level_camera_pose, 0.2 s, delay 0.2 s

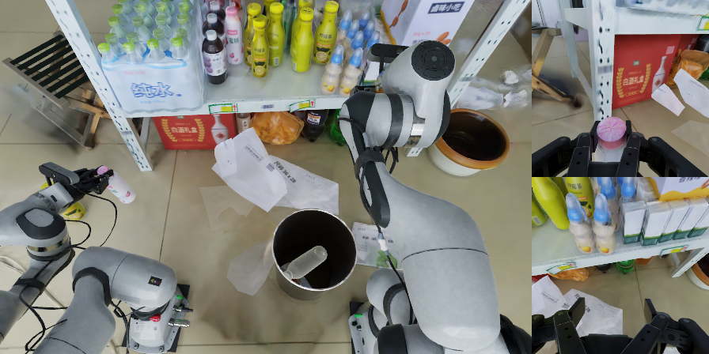R 300 618 622, 8 82 56, 99 0 -13, 80. L -521 907 576, 43 40 81, 90 -7 -44, 37. Camera 1138, 2 85 52, 100 -2 0
R575655406508582556599500487080 L370727394543540581590493456037

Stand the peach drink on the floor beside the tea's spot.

L369728394541545579589500454000
